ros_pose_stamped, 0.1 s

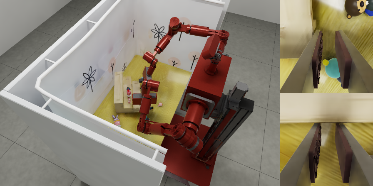R 427 -64 44, 25 13 -96, 46 -89 0, 14. L 333 105 50, 0 0 -100, -89 -46 0, 13. Camera 35 825 1302, 25 -54 -80, -91 -42 0
right_pose: {position: {x: 0.4267, y: -0.0643, z: 0.0443}, orientation: {x: -0.962, y: -0.234, z: -0.137, w: 0.034}}
right_gripper: {position: 0.0138}
left_pose: {position: {x: 0.3331, y: 0.1050, z: 0.0500}, orientation: {x: -0.854, y: 0.520, z: 0.000, w: 0.002}}
left_gripper: {position: 0.0126}

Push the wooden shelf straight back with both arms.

right_pose: {position: {x: 0.4347, y: -0.0641, z: 0.0433}, orientation: {x: -0.962, y: -0.233, z: -0.138, w: 0.034}}
right_gripper: {position: 0.0123}
left_pose: {position: {x: 0.3417, y: 0.1056, z: 0.0500}, orientation: {x: -0.855, y: 0.519, z: -0.001, w: 0.000}}
left_gripper: {position: 0.0128}
